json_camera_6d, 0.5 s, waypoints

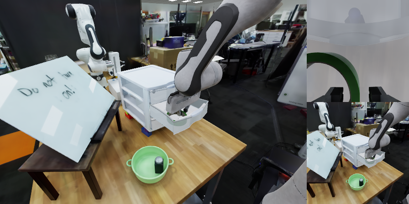R 143 48 642, 3 87 50, 78 -33 53, 31. Camera 536, -3 -87 -50
{"arm": {"position": [0.143, 0.048, 0.642], "rotation": [-0.624, -0.374, 0.686, 0.781, -0.331, 0.530], "gripper": 0.031}}

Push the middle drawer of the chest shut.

{"arm": {"position": [0.149, -0.004, 0.601], "rotation": [-0.622, -0.382, 0.683, 0.783, -0.286, 0.553], "gripper": 0.028}}
